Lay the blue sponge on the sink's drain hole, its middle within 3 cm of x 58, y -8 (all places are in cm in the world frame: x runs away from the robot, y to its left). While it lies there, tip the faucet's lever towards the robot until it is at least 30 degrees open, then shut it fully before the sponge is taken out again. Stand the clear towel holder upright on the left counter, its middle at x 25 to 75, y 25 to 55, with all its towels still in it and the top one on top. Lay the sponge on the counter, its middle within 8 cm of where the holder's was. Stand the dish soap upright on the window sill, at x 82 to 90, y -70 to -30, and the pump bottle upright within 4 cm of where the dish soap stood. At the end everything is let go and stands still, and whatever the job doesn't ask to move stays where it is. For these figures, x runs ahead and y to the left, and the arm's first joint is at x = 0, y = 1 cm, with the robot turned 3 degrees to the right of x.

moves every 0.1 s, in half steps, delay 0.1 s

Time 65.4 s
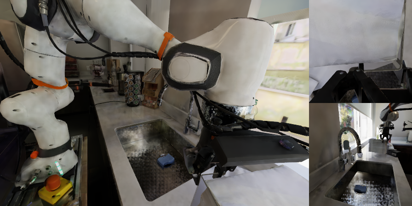C519 R536573308500600500400500491051e432474358

R501496499
R501496499
R501496499
R503498500
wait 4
R488492511501498501490
R478482521501496501490
R445458549500486500490
R411434575500478500490
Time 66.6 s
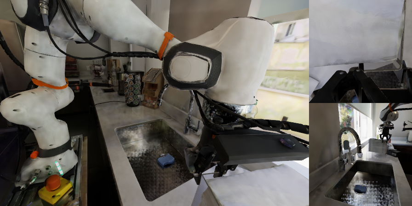C519 R536572309500600499401500490051e430473359

R371414602503464500490
R342402621506454500490
R322400629507446499490
R315404630506440497490
R312412627504436496490
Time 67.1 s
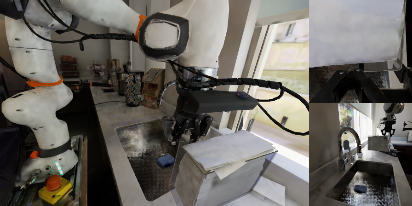C519 R517555326498600499406498465051e406465361

R312418624504432496490
R317422623504430496490
R322426623504428496490
R332432631503428494490
R339438635502426493490
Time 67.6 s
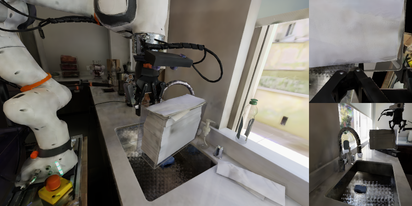C519 R488539347498600500428498430051e372466360

R354450648502426493490
R368460657500426494490
R400484668502432496490e423552433
R427504679503436497490e468532431
R453530687506442500490
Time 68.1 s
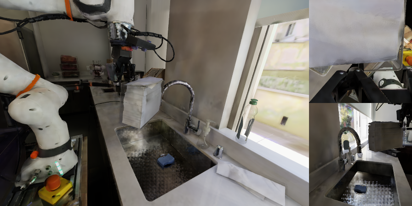C519 R468530376501600498465498406051e353473353

R467546690507448502490
R477562689507454502490
R480572686506456503490e571468494
R477580683506458503490e582464503
R475586683506460503490
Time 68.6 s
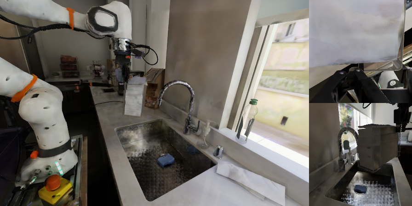C519 R463539410501600499497499400051e360472348

R469590680506462503490
R466592677504464504490
R464594674504466504490
R462596673503466506490
R464594672503464506490e606472595
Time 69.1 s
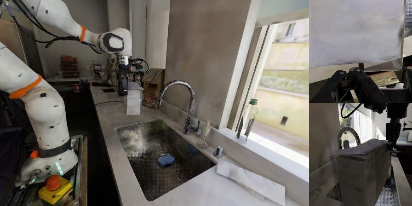C519 R456556443502600500523499403051e377465356

R465590673503464506490e608480609
R471586653504470507490
R478584631503474506490
R483582584504482507490
R487578548505490506490
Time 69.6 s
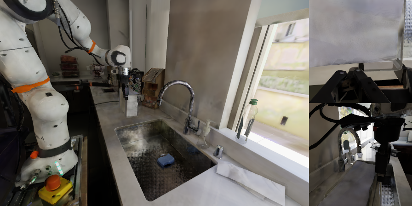C519 R451572467501600501540501408051e391462370

R485564517507494502490
R480550499510496499490
R469536488510496493490
R461528482512496489490
R455522476512498486490
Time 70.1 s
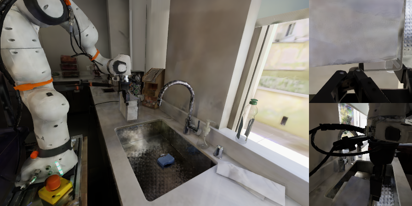C519 R449584473502600505543503410051e396463377

R456518470510500485490
R461512465509500483490
R466508464509502483490
R473506465507502487490
R478504468504502493490
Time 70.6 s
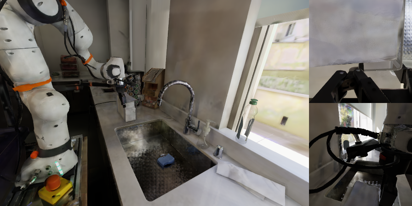C519 R444587472510599510545504411051e393462375

R484504471
R488504476
R489504477500502497519
R489504477500502497519
R491504478500502497519
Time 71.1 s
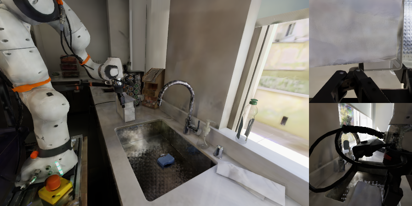C519 R443587471511599511545505411054e391462373

R491510476499502499513
R491518476
R495522483
R500518492
R503512500
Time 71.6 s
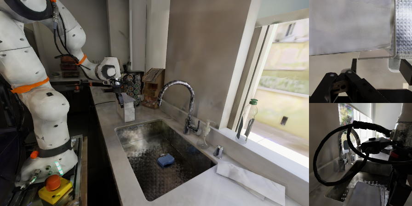C519 R442586468513598512544505410070e388462369

R504508504
R504506507
R503504509
R503502509
R503500509
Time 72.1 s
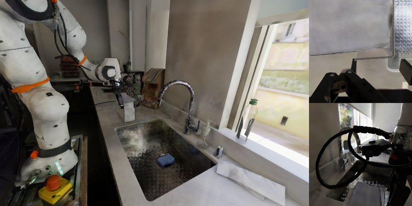C519 R442588467512599511543505410070e389462370

R504498507
R503498506
hold
hold
hold
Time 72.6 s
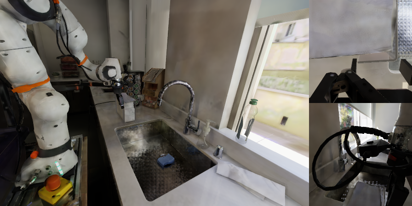C519 R442588469512599511544505410070e389462371

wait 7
R486496491
R474492484
R464476468
R459460451
R477438426501512501500
R494422406501522504500
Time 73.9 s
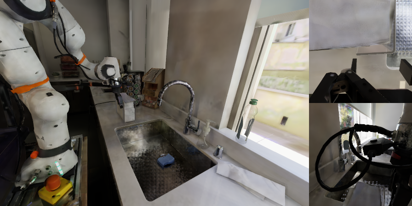C519 R440585465513599509544502410070e385463366

R520424387503544506500
R539432378503562509500
R549464380504576510500
R552492388505586511500
R553522401507590513516
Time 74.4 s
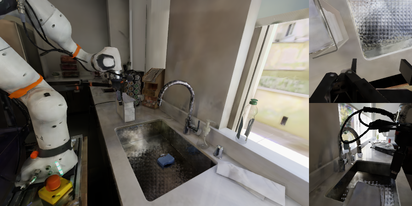C519 R448574447513599503514501401070e376465355

R552540410508592514516
R552554421510594513514
R555560430511594512505
R557568438512594510500
R561574442514594509500
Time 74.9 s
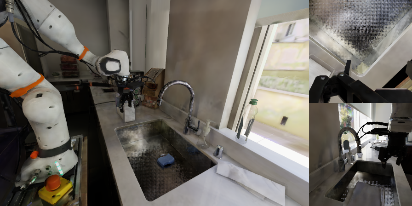C519 R462581428507600499452503413086e375465359

R563580444515594508500
R564582445517596506500
R567586448515596505500
R569586451515596505500
R573592458517596503500
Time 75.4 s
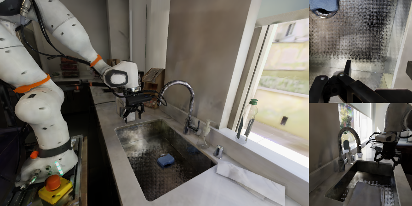C519 R473593417505600502414506450086e384463367

R579594464516596502500
R587600473516596502500
R597604480516594502500
R606614491516594502500
R615622496516594502500
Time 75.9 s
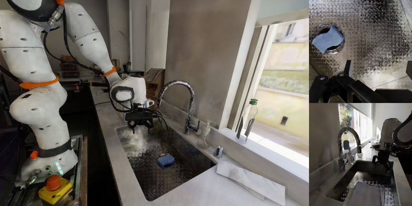C519 R489611409508599508401507514086e409465375

R626632508516594502500
R632640518516594499500
R632638529514584498500
R626636538513576496500
R609618540510562496500
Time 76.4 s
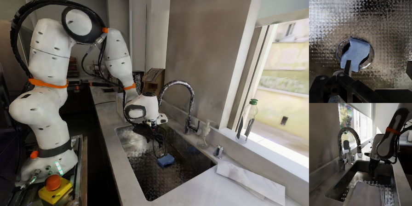C519 R510632411513598511423503564086e436478383

R595600540507550496500
R574572529504536496500
R556548519503526494500
R536526510502516496500
R523512501499510496500
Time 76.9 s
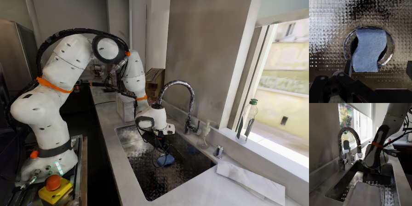C519 R522646417516598512439500579086e451492389

R513502499499508496500
R507500496499506496500
R504500496499504496500
R504500496
R502500496
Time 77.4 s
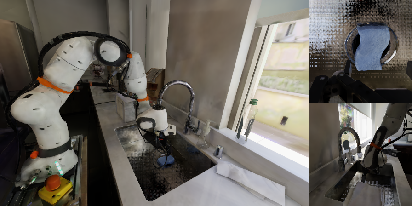C519 R523646417517598513441500581086e452493390

hold
hold
hold
R497500497
hold
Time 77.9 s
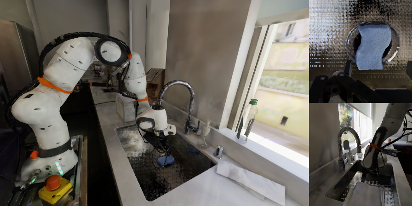C519 R524646417518598512442501581086e452494391

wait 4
R500514500500500503500
R503528500498502504500
R507558504498504507500
R517584509497506508500
R522596515498506507500
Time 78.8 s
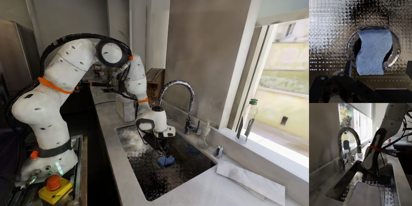C519 R522651416516598510442501581086e454497392

R526598516500506506500
R526582516501504504500
R528564515
R526538514
R522520512
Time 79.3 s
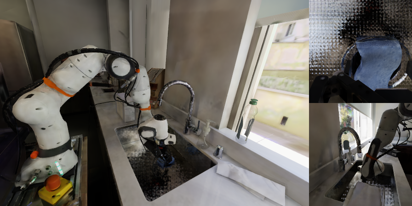C519 R523664417514599509442500582086e459507395

R518508510
R517504509
R514504509503504500460
R513504507503504500460
R508504506503504500460
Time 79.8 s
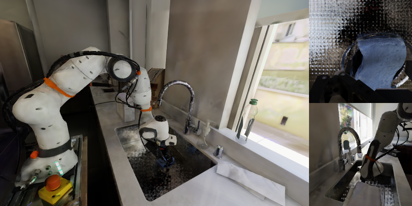C519 R525665418514599509443501582074e460509396

R504504504501504501460
R501504504501502501460
R500502503501502501460
R496504501501500501460
R496502501501500501460
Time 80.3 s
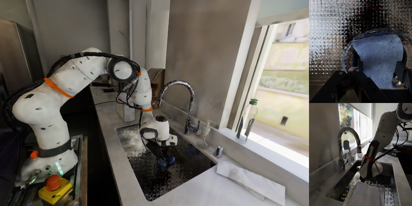C519 R526666418515598510444500583052e460510396

R496502501501500501460
R496500501
hold
hold
hold
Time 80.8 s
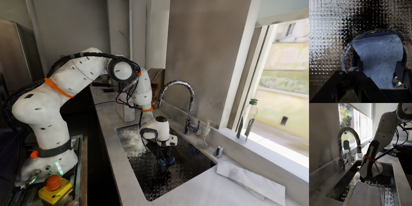C519 R526666419515598510444500583052e460509395

R494488500
R493476498
R490452495
R487428493
R485422490
R483424488
R481442485
R482458484
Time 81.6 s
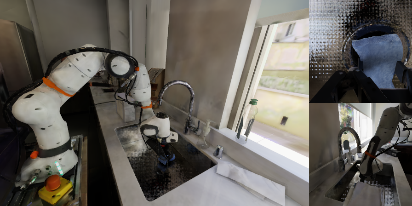C519 R526659420514598512444498583052e458505394

R484472483
R486478485
R489478486
R490478487
R493478490
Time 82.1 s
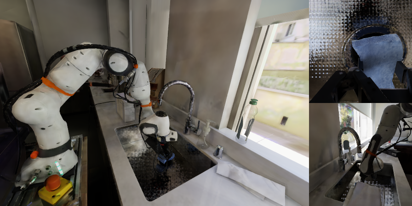C519 R525657418514598511444499583052e457502394

R493482496
R496490498
R497496500
hold
R501506499
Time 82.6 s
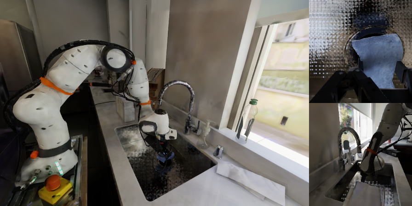C519 R524654418514598510444499583052e455499394

R503506500
R503506500
R504506502
R504506502
R504506502
R504506502
R504504502
R505496487500500497490
R505486476499502496490
R509458439499504490490
R511428407499506487490
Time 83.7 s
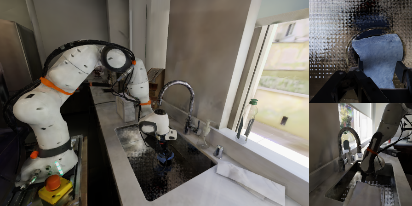C519 R525654415515598509444501583052e454498392

R515396379502506487490
R517372363503508489490
R523358361505508490490
R522354366507508493490
R524356376509508497490
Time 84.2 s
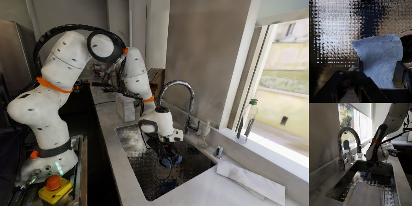C519 R532639392522597508449505586052e450489381

R528360381508508500490
R532370376508508500490e430440431
R539382370507508502490e444456437
R547402357504508502490
R556418349504508502490
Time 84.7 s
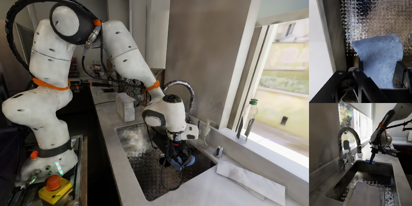C519 R540614364524596512456500590052e440478367

R559442340501508501490
R562462335500508503490
R566488331498508504490
R570512327496506504490
R572528331494506505490
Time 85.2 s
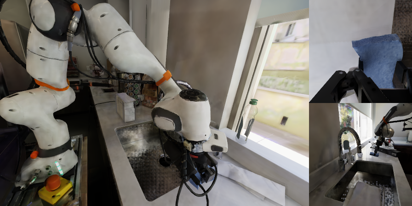C519 R549605334524596512462498592052e440480358

R572538334494506505490
R564550363494504505490
R556560390496502504490
R542566428
R531566454
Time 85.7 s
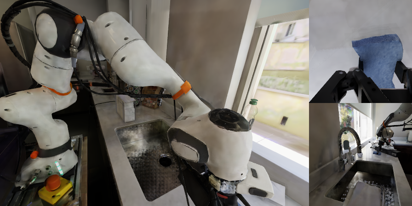C519 R557612310522597510465499594052e450490350

R522556474
R519544482
R517524486
R516510488
R516502488
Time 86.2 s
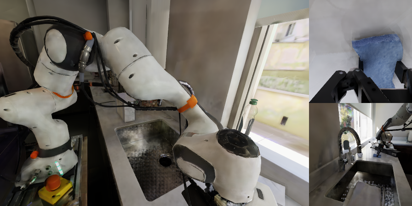C519 R558620308520597510465498593052e454496347

R513500488
R512502489497502497529
R512502489497502497529
R510504490497502497529
R506504492499502499521
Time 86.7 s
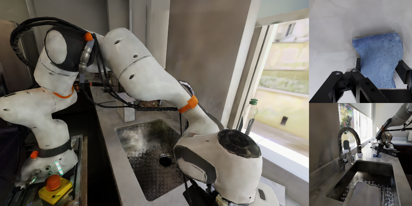C519 R560620308522597509465499594068e455497347

R503504494497502500512
hold
hold
hold
hold
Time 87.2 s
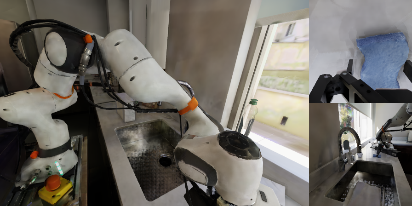C519 R560621307522597508465500594080e455498346

hold
hold
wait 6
R494484500
R492470497
R483432494
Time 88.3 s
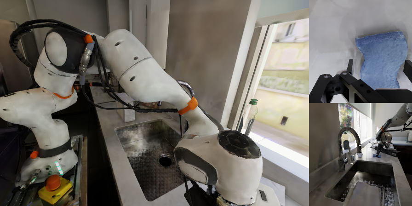C519 R561620307522597508466500594080e454496347

R472398491
R462380495
R452378499
R450404506504498504500
R452432510504498504500
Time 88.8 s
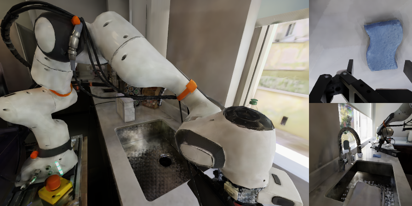C519 R561604304524597507466502594080e450491348

R459466511503498506500
R464488512503500506500
R469500510503500506500
R471502510503500506500
R476498509
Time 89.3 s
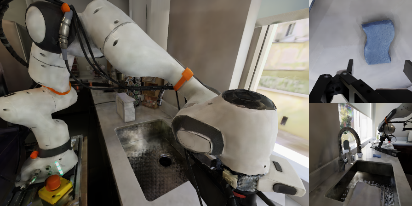C519 R558598304524597507466501594080e446486349

R477496508
R480494508
R484494507
R490494504
R497498503
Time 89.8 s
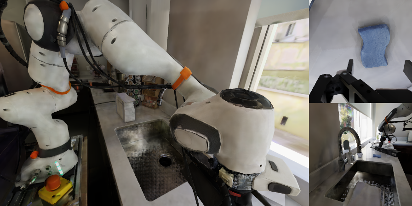C519 R555597305522597508466500594080e445485349

hold
hold
R501504499
R503502497
R503502497
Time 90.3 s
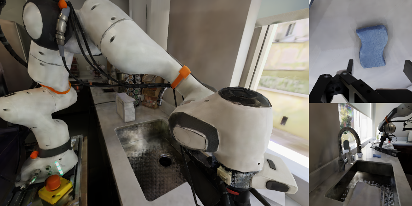C519 R554597305521597508466500594080e444485350

R504502499
R504502499
R504502499
R504502499
R504502499
